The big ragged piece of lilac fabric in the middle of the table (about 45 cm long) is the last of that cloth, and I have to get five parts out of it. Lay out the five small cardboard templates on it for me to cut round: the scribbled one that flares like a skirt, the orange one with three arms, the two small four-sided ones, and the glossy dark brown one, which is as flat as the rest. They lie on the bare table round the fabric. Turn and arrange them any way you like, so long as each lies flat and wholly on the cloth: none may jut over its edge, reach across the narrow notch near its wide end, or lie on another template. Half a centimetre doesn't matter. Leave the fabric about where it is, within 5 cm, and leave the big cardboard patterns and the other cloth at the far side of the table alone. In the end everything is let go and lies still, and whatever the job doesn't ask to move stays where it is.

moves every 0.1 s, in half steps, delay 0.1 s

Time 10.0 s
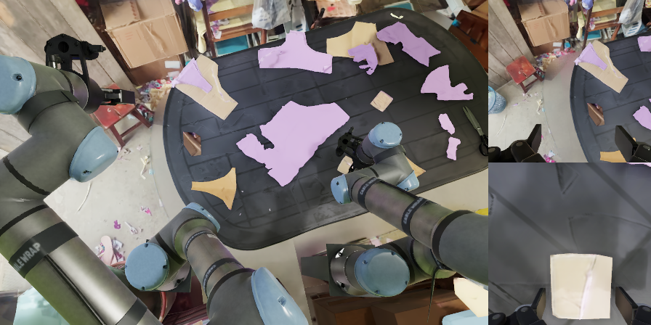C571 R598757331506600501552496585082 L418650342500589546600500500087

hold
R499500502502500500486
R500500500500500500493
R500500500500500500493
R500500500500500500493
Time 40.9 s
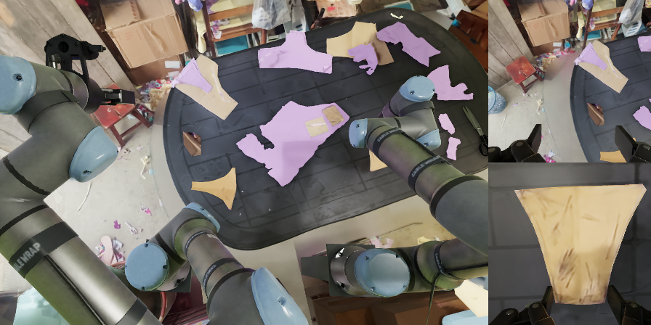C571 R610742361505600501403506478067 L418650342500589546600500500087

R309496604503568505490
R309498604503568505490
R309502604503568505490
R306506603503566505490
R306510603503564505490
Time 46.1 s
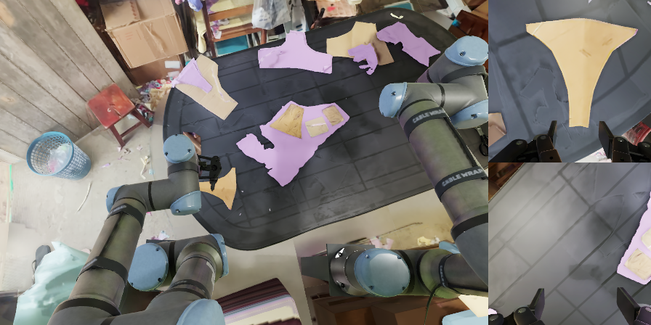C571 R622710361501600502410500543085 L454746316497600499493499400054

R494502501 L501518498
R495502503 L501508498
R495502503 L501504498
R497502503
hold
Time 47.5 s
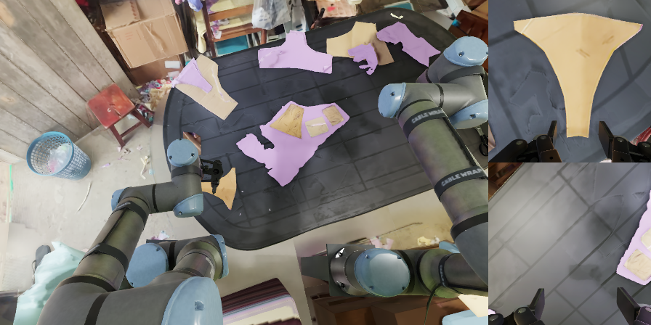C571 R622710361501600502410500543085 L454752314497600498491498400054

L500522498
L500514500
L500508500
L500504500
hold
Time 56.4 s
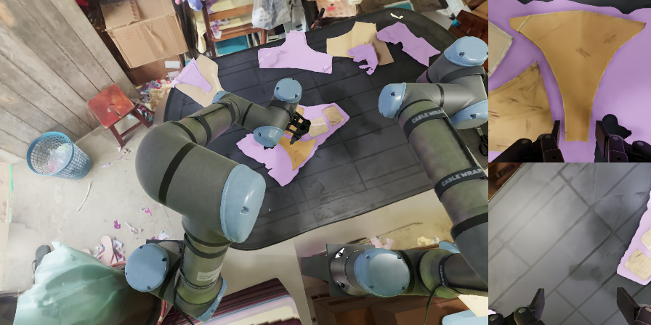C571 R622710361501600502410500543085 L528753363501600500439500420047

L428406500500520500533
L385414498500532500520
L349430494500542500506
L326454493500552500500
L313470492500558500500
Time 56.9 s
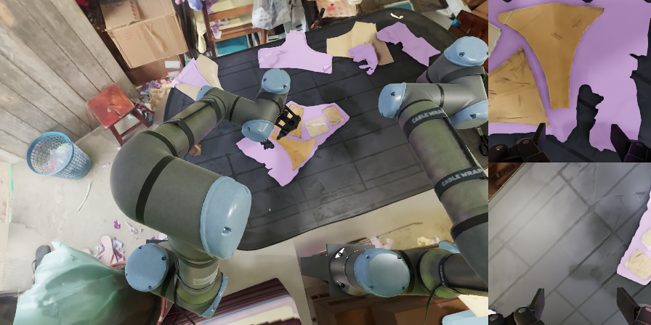C571 R622710361501600502410500543085 L513741363501600500429500430079

L307486491498562500500
L305494490498564500500
L303502490498566500500
L303508490500566500500
L301514491500564500500
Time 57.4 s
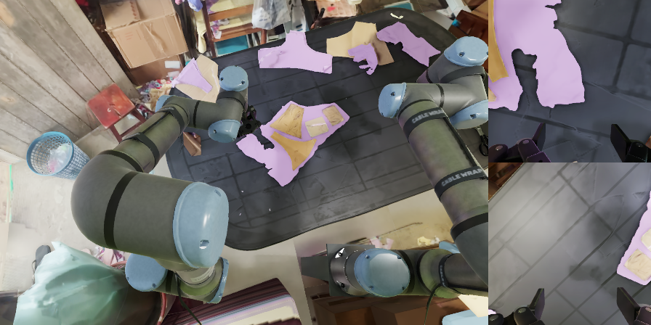C571 R622710361501600502410500543085 L487740362500600498412499453079

L301520491500560500500
L305532492500554500500
L309542491500548500500
L351556494500534502500
L388564495500524502500
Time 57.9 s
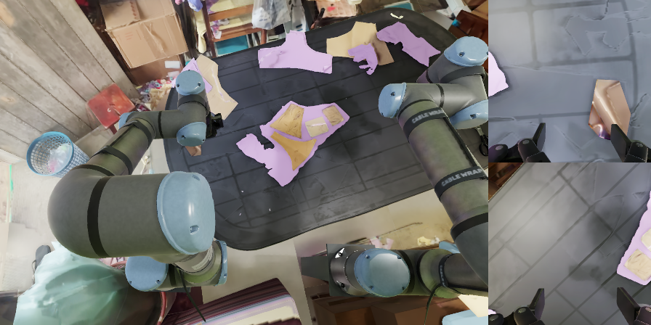C571 R622710361501600502410500543085 L455744360500600498401499483079

L431554495500514502500
L460538497500508500500
L479522499
L490510500
L496506501
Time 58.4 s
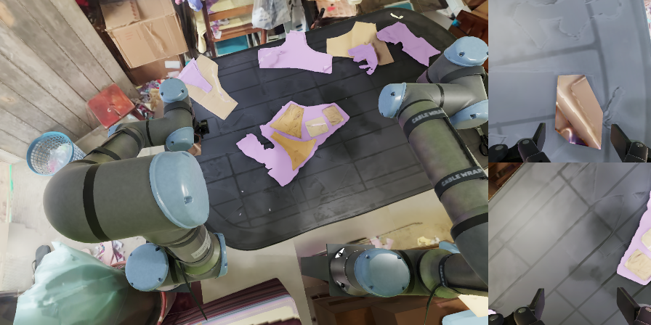C571 R622710361501600502410500543085 L447751360499600498401499488079

hold
hold
hold
hold
hold
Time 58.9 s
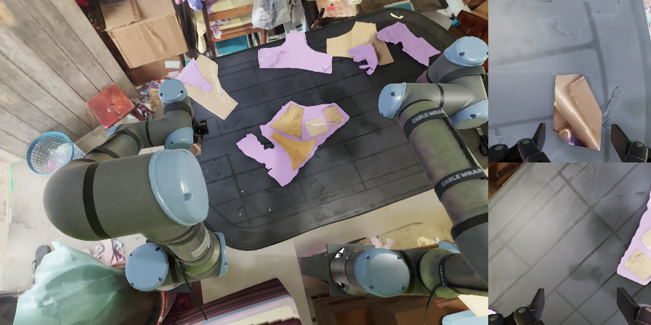C571 R622710361501600502410500543085 L446751360499600498401499489079

L500510498
L499520496500502502500
L499526496
L499528496
L500524498
L501520498
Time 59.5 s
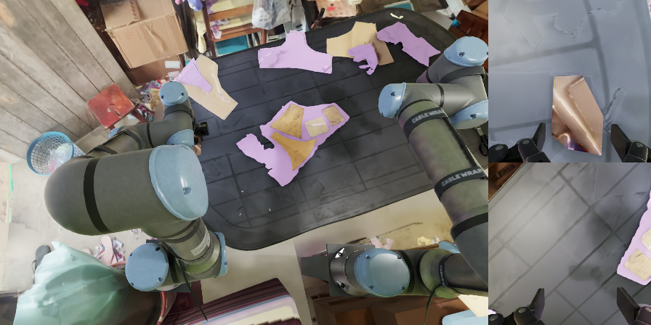C571 R622710361501600502410500543085 L446754359499600499401499490079

L501514498
L502508500
L500504500
hold
hold
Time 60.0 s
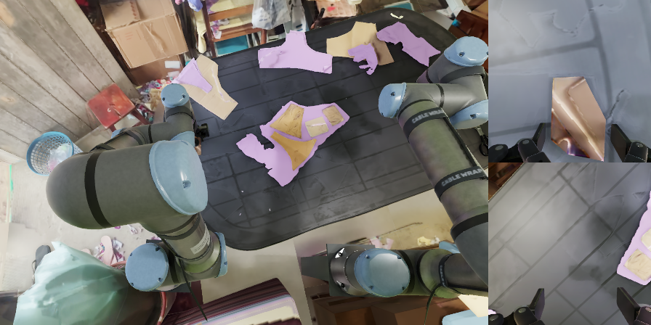C571 R622710361501600502410500543085 L446756359499600499401498490079

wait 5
L500500500500500500476
L500500500500500500476
L500500500500500500476
hold
L500500500500500500488
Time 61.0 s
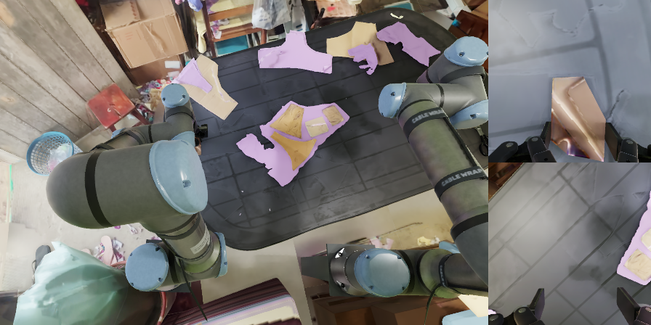C571 R622710361501600502410500543085 L446756359498600499401498490062

L501496498498500500494
L501496498500500500494
L502496500500500500494
L500496500
hold
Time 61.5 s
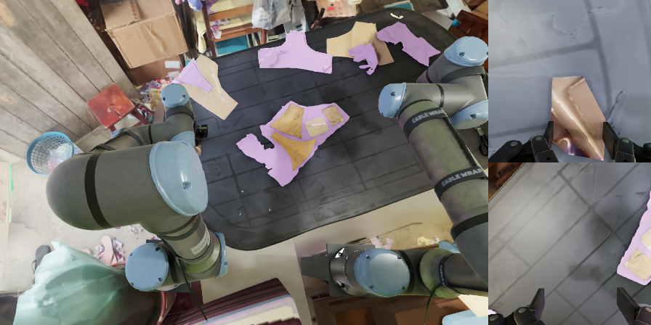C571 R622710361501600502410500543085 L446755359498600498400498490062

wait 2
L500488500
L500480500
L500468500
L500460502
L500454502
L500460502
L500470502
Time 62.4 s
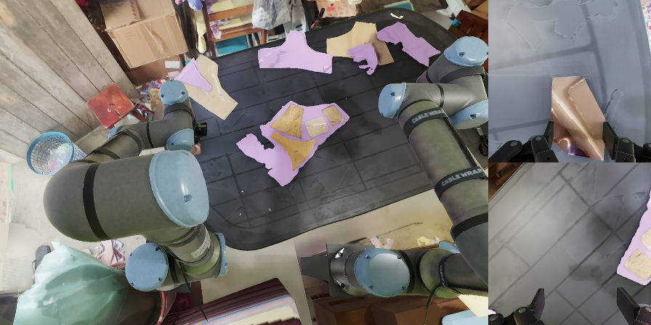C571 R622710361501600502410500543085 L446750359498600498400498490062

L500482502
L500490502
L500494502
hold
hold
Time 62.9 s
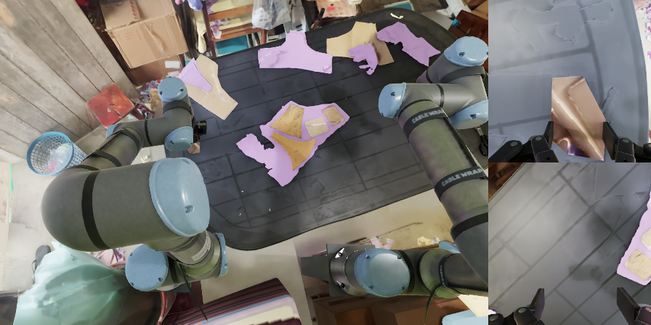C571 R622710361501600502410500543085 L446748359498600498400498490062

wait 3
L516490496
L531476493
L576470482500498500490
L619468472500496500490
L658472463500492500490
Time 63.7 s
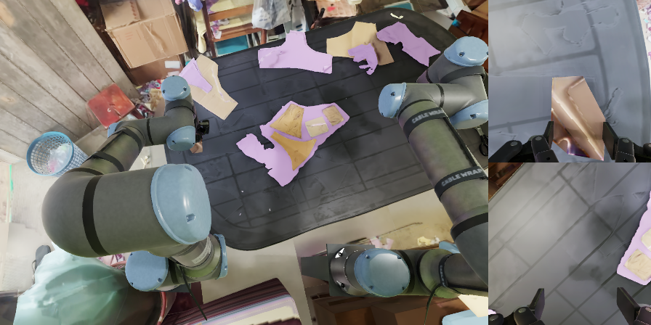C571 R622710361501600502410500543085 L450746358498600498401498490062

L685476457500490500490
L701482453500490500490
L708486450500488500490
L712492449500488500490
L714496448500486500490
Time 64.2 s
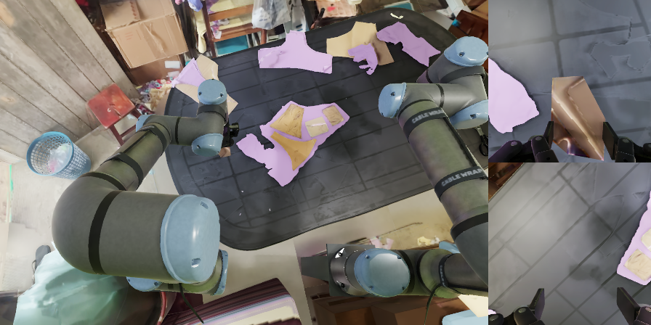C571 R622710361501600502410500543085 L481742352498600499401498484062

L716504448500488500490
L716508448500488500490
L710526449500490500490
L702542449500490500490
L659562459500492500490
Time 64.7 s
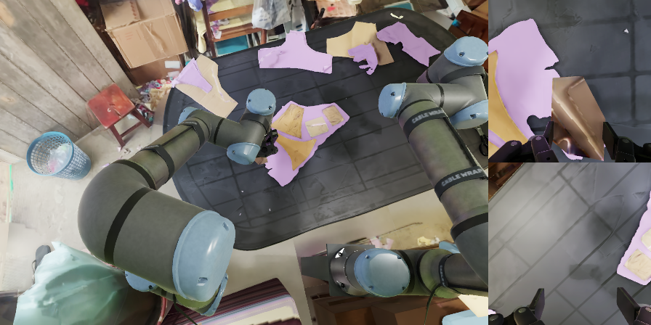C571 R622710361501600502410500543085 L513743345499600499402498478062

L620576470
L576572480
L542564488
L523544493500500500517
L510528498500500500517
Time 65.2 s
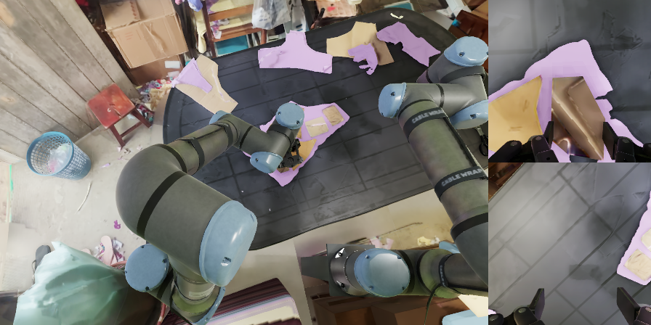C571 R622710361501600502410500543085 L528753341499600499403499476062

L503516497500500500517
L501510498500500500517
L500508498500500500510
L499506496
L500504498
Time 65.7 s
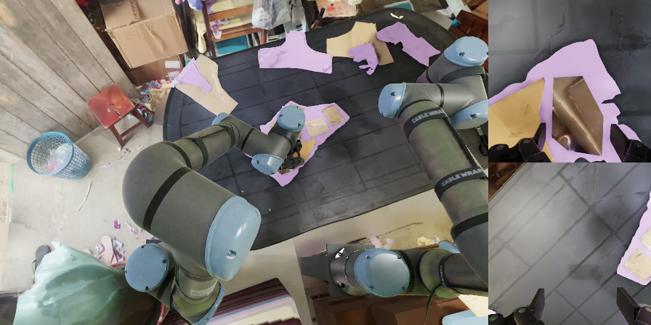C571 R622710361501600502410500543085 L528754341499600499403499476078

hold
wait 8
L498478500
L498456500
L486410501
L474372504
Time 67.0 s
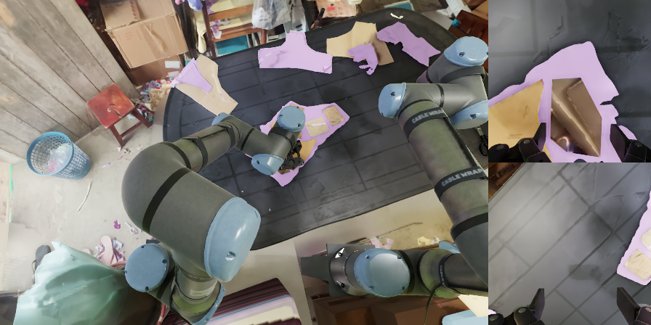C571 R622710361501600502410500543085 L528753340499600499403498476078

L437352504500500500509
L404346504500500500509
L366360505500500500509
L339378505500500500509
L316400502
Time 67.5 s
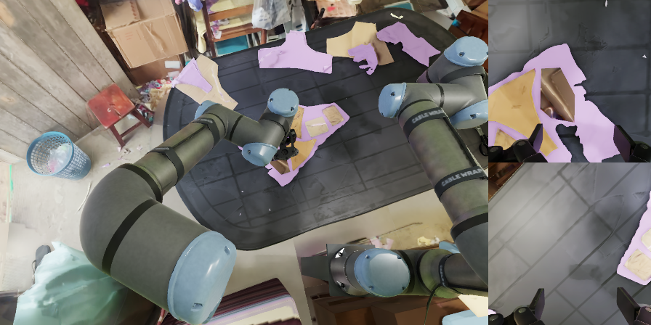C571 R622710361501600502410500543085 L515730341499600499403498475087

L303416503
L297428502
L293436501
L291442501
L288448500
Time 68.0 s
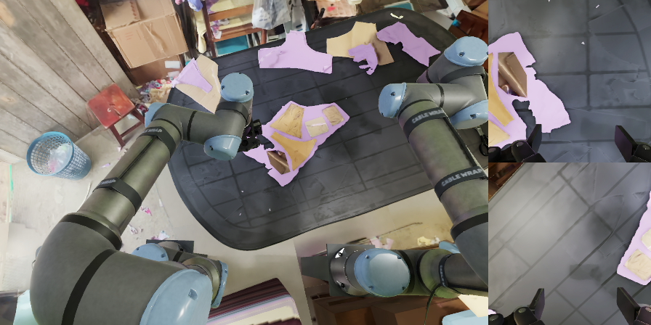C571 R622710361501600502410500543085 L485718342499600499403498475087

L293452501
L297454500
L327462499
L356468499
L403480498
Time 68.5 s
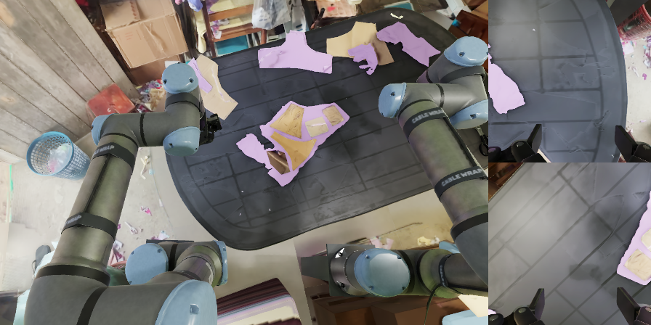C571 R622710361501600502410500543085 L458712343499600499403498475087

L440488498
L467494498
L483498498
L491498498
L496500499
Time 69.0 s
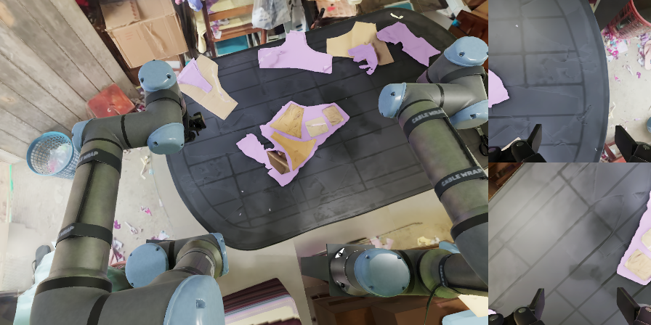C571 R622710361501600502410500543085 L449710343499600499403498475087

hold
hold
hold
hold
hold
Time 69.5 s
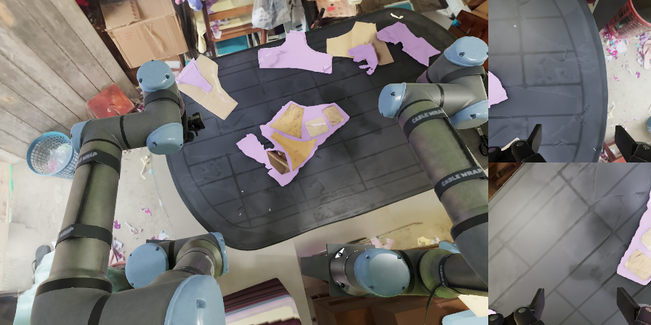C571 R622710361501600502410500543085 L448710342499600499403498475087

hold
hold
hold
hold
hold
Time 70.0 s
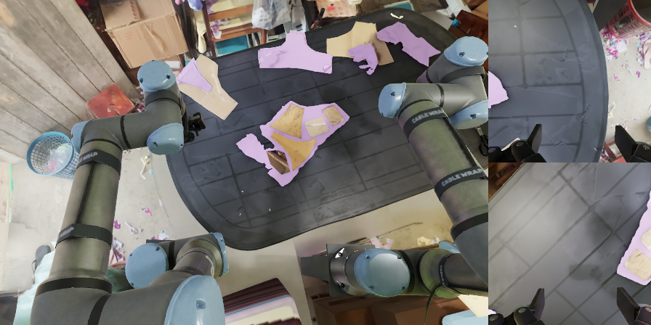C571 R622710361501600502410500543085 L449710342499600499403498476087

hold
hold
hold
hold
hold
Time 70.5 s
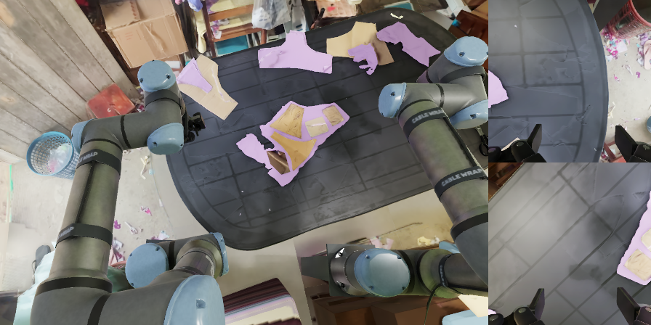C571 R622710361501600502410500543085 L449710342499600499403498475087

done
